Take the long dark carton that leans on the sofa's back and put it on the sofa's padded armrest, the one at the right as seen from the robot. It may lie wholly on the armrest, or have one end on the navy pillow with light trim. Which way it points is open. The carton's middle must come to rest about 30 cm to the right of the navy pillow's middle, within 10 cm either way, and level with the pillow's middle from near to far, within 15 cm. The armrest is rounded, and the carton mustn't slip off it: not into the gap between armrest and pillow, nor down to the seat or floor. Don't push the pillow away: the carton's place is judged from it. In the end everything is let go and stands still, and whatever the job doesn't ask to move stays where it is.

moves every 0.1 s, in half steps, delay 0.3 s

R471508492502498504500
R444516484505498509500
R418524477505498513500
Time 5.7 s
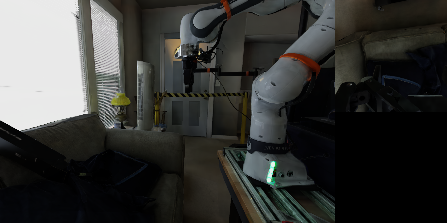C509 R523511439502600500472501404088e625428378

R429524476504500512500
R426526475504500512500
R419524474503500514500
R408526471504498516500
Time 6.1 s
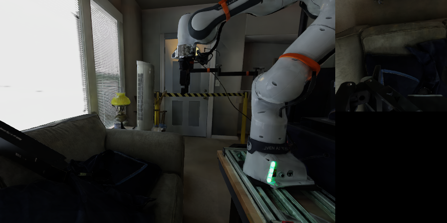C509 R515514437497600503474502404088e622427379

R429520476502500513500
R426522475502500513500
R422524475503500514500
R411526471504500516500
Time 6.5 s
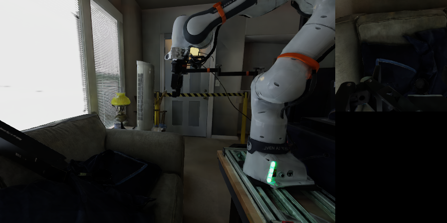C509 R504517434491599506475503403088e617424382

R431522475502500513500
R426522475501500511500
R420522476502500513500
R408524473504500516500
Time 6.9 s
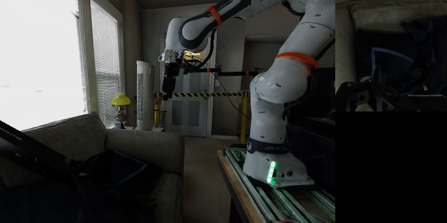C509 R494520430485599508476504403088e611422384

R426518477502500513500
R421518478502500513500
R415518478502500513500
R402518476501500515500
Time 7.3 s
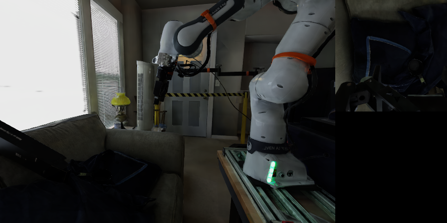C509 R484524427479597510477505403088e604421385

R420514480501500511500
R418518479502500513500
R410518479503500514500
R400520475504500516500
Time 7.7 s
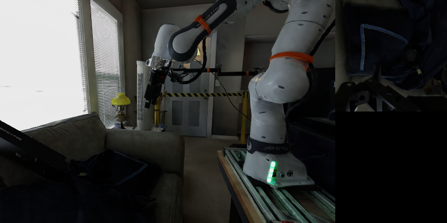C509 R474527424473596512478506403088e596420386

R420516480502500513500
R417518482504498512500
R410518483505498513500
R400520480506498515500
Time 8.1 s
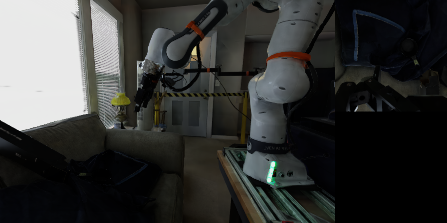C509 R463531420466593513479506402088e586419387

R418516484505498511500
R415518483505498511500
R409518484506498512500
R400520480506498515500
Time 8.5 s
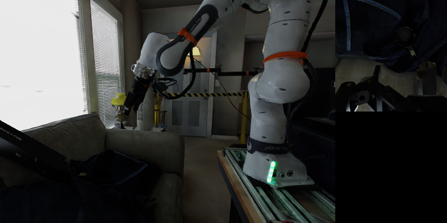C509 R452534417461591514480506402088e577420388

R419516483504498512500
R414520481505498513500
R407518480506498515500
R397520479506498517500
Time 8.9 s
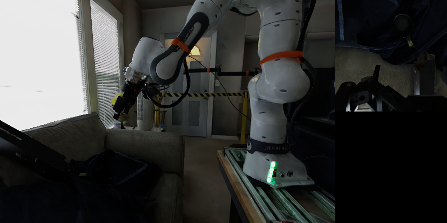C509 R442537414455588516481508402088e567423390

R418516486504498512500
R415518487505498513500
R408518487506498515500
R397520483506498517500
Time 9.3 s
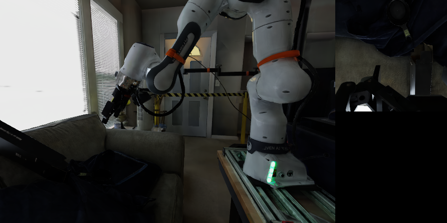C509 R431540411450585517482509402088e557426390

R417516487505498513500
R411518485506498512500
R406518483507498514500
R396518481509496518500
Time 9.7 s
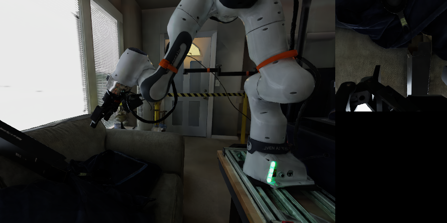C509 R420543408445581518482510402088e548431388

R414514486507496514500
R410518483507496514500
R406518483506496517500
R396518481507496519500
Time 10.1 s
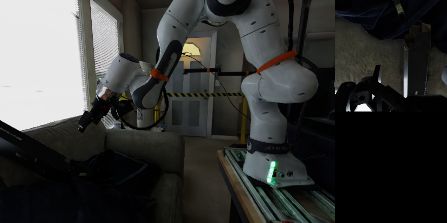C509 R410547405440578520482511402088e539437383

R416514485507496514500
R410516483507496514500
R405516481506496517500
R398514480506498520500
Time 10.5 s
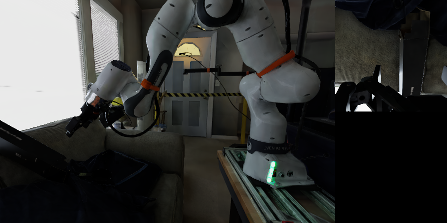C509 R399550402435573521483513402088e530445377

R412512482506498515500
R418514481506498515500
R426508484505498513500
R434504489505498513500
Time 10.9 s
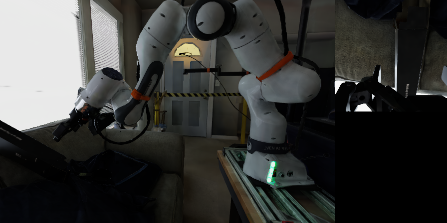C509 R389553399431569522484514402088e524454373

R441502490502498513500
R448500491502498513500
R456498493501498511500
R461498493502498508500
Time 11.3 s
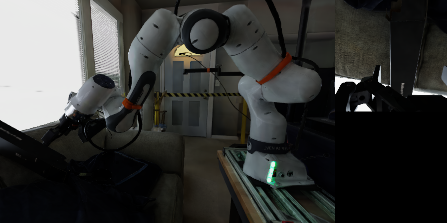C509 R381556397428566522484516403088e519461370

R463496494502500508500
R463496494502500508500
R464496496502500508500
R471496497501500506500
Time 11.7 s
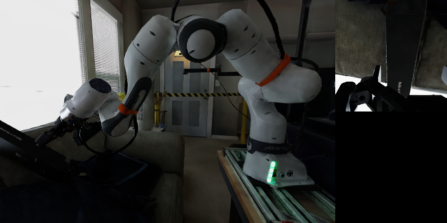C509 R377557396426564522485516403088e517466369

R477496498501500506500
R482494500
R485492501
R487490500
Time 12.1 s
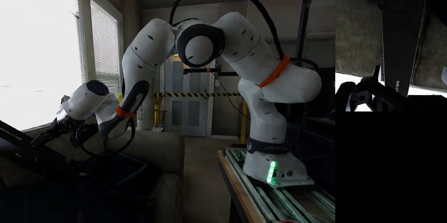C509 R375557395425563522485517403088e516468369

R488490499
R490492498
R493496499
hold
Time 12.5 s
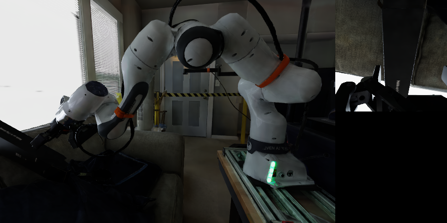C509 R373557395425562523484517403088e516469369

hold
hold
hold
hold
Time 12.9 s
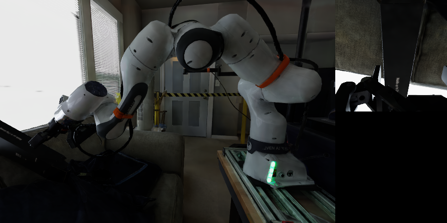C509 R372556395424561523484516403088e516470368

R478514514499500498500
R456526527500498496500
R448532534
R436538537
R431540536
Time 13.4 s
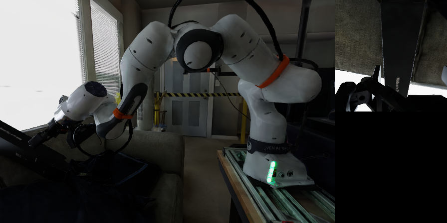C509 R371557396424561522484516403088e514472371

R444530522
R445530515
R447528511
R449526510
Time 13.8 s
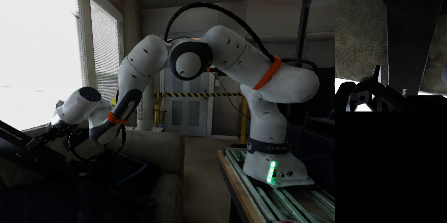C509 R364564401425562522484515402088e511480379

R459516512
R463512515
R467510515
R469508514
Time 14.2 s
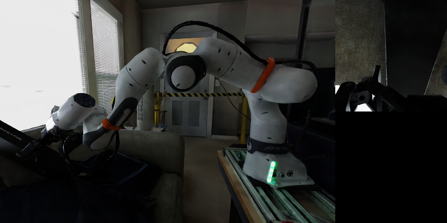C509 R358568401425562522485515402088e509489384

R472508512
R472506512
R475506513
R475504513
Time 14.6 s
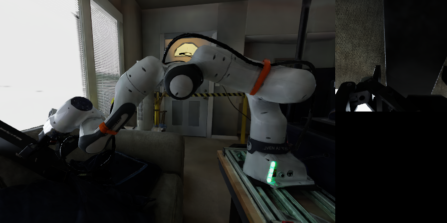C509 R355571402425562522485516402088e508495387

R480502513
R484498513
R488496513
R492494511
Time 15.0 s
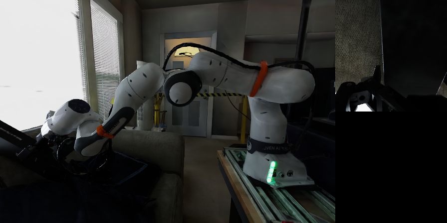C509 R353573403425562522485516402088e508501389

R494492510
R494492510
R497492511
R496494509
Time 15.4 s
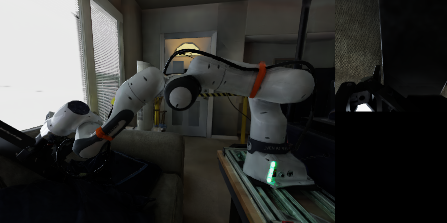C509 R352573403424561521485516402088e508504390

R498496505
hold
hold
hold
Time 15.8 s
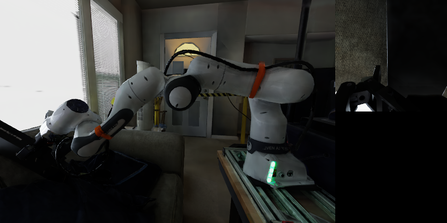C509 R351572404425562522485517403088e508505390

hold
R500500500499500498460
R500500500499500498460
R500498500500500500460
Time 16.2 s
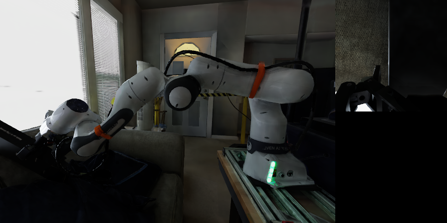C509 R351572404425562522485517402088e508505390

R501498502500500500460
R500502500500500500460
R501502502500500500460
R501502502500500500460
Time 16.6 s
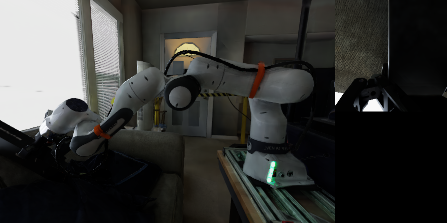C509 R351572404425563522485516402069e508505390

R501502502
R501502502
R501502502
R501502502
R506474499
R511448499
R518422500
R525400501
R539384505502504499490
